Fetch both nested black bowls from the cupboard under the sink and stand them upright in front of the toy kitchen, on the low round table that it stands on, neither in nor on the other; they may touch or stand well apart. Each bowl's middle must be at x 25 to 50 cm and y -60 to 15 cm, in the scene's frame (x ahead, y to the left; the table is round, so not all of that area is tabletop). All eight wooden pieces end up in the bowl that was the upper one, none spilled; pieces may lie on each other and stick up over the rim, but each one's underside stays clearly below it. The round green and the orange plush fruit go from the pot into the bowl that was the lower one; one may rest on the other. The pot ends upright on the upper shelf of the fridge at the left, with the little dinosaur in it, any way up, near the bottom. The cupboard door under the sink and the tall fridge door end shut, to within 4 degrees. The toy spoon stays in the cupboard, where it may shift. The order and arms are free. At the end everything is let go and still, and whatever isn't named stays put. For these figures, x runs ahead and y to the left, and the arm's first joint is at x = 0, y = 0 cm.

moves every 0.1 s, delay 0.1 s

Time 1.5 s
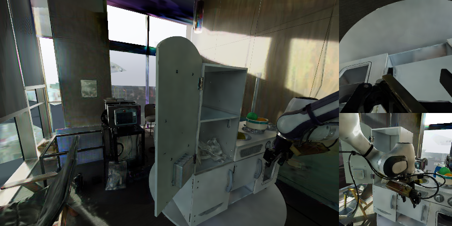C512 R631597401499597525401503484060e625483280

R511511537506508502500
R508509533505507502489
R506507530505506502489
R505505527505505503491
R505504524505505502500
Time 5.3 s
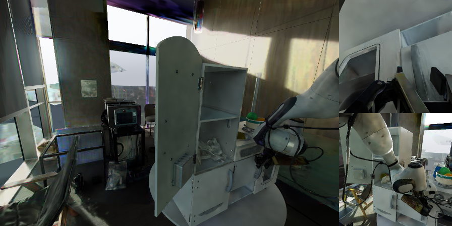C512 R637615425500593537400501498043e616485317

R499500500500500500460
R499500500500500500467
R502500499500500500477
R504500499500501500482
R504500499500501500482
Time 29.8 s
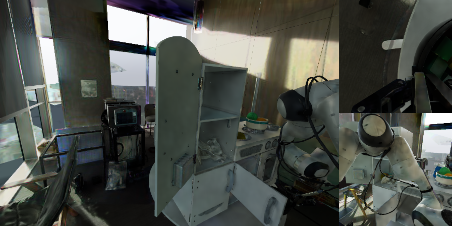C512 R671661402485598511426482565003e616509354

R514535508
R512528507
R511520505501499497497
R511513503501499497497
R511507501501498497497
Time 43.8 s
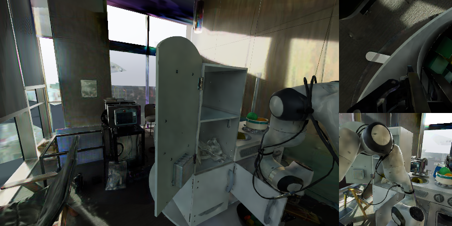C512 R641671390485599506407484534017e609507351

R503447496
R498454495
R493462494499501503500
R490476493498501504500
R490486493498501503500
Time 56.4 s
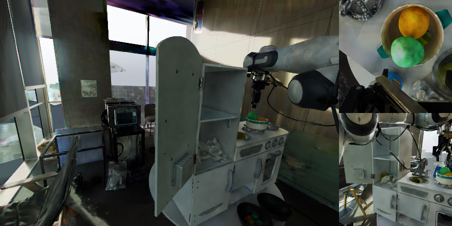C512 R636534467503598519456518412082e611497340

R515496498498503501500
R516495496498504501500
R516495493498504501500
R516495492498504501500
R517495491498504501500
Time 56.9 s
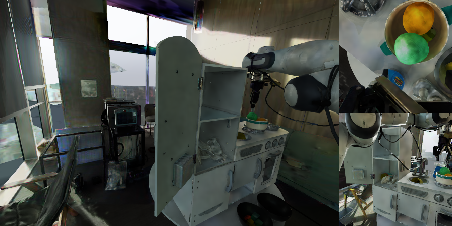C512 R635534469503598519457518412082e612499343

R517495491498504501500
R515495492498504500500
R510496494499503500500
R503498497
hold
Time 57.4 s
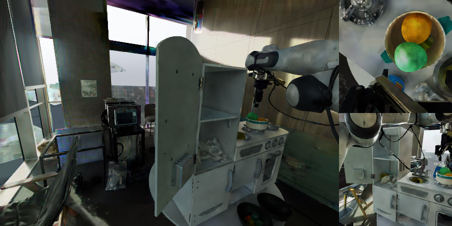C512 R640533467502598518454517413082e613499343

R497500499
hold
hold
R502500498
R502500498
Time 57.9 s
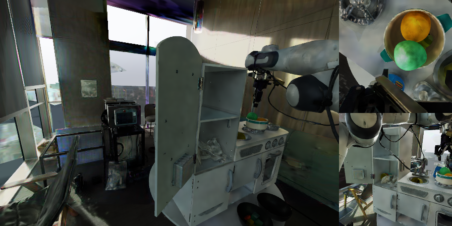C512 R639533467502598517454516413082e613499343

hold
hold
hold
hold
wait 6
R500506501
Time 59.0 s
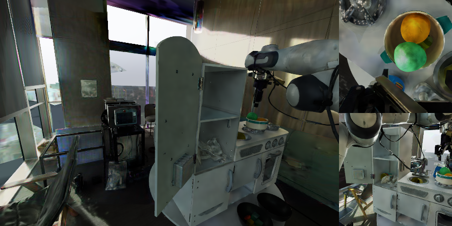C512 R639533467503598517454517413082e613499343

R500510502500501501500
R500522505500504501500
R500532509501506501500
R500542511501506501500
R500546511501506501500
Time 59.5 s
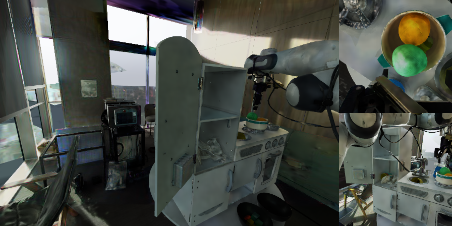C512 R639541468503599516450515415082e613498343

R500540509501505501500
R501532508502503500500
R501520507
R501511506
R500504505
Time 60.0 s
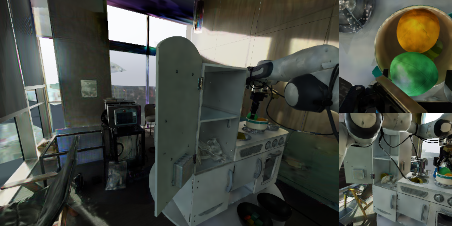C512 R639553469503599516446515417082e611498343

R501500504
R501498504
R501498503
R501498503501501500460
R501499503501501500460
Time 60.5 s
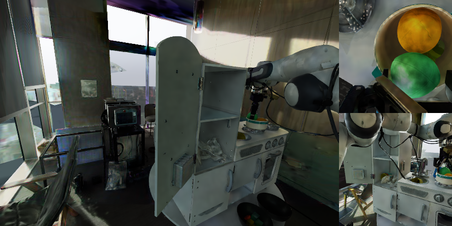C512 R639553470503599516446515417080e611498342

R500500502501500500460
R500500502500500500460
R500501501500500500460
R500501501500500501460
R500501501500500501460
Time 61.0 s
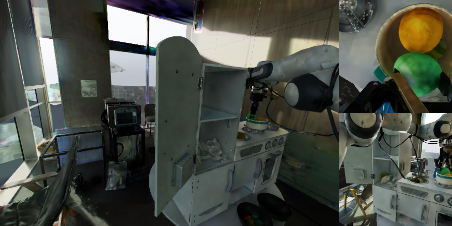C512 R639553470503598517446516417053e611498342

R500500501500500501460
hold
hold
hold
hold
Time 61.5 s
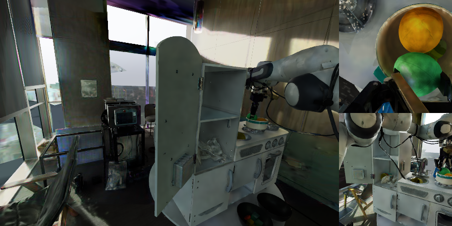C512 R639553470503599517446516417053e612498342

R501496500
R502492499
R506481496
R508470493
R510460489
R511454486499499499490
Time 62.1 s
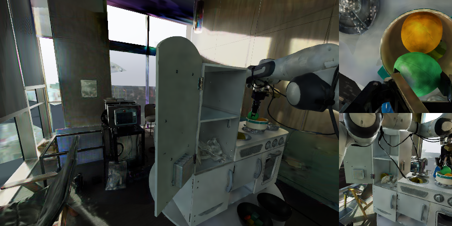C512 R642547469503598518445517418047e613498342

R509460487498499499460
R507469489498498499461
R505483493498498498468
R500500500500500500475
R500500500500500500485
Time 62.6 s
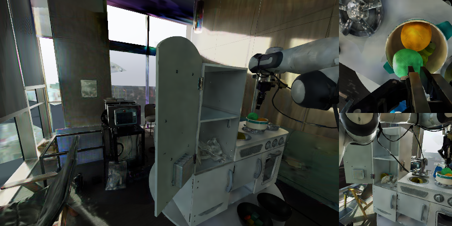C512 R644536466502598519444517419003e614497340

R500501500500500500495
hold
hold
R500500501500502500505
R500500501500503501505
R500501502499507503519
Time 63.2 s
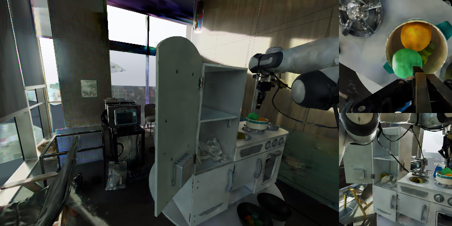C512 R644536466502598519443517420005e615497340

R500501503499511504514
R500501504498515506532
R499502505497518507522
R499503507497520508540
R499503509497521508533
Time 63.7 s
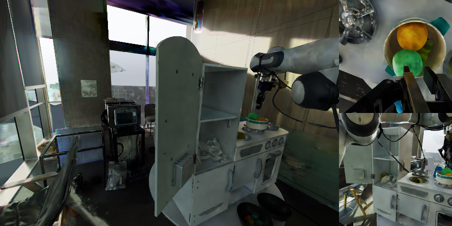C512 R644536466499598518428512431036e615498341

R499507510497520507538
R498511510497518507529
R497521511497514505525
R496529511497510504515
R496536511498506502500
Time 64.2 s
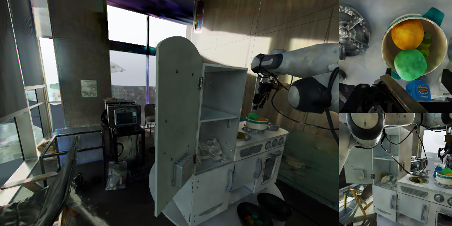C512 R644540468495598517415504448081e616500345

R496541512499503502500
R495539510
R494534508
R493523506
R494515504
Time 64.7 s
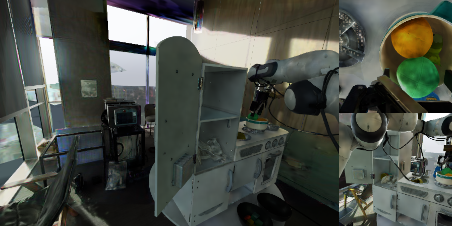C512 R644553471494599515413503451080e616502347

R494508503
R495505502
R495504502
R495503502
R495503502500500501460
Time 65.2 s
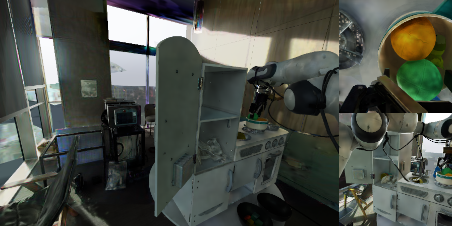C512 R644554471495599516413503451080e615502347

R495503502500500501460
R496503501500500500460
R498502501500500500460
R500502501500500500460
R501501501500500500460
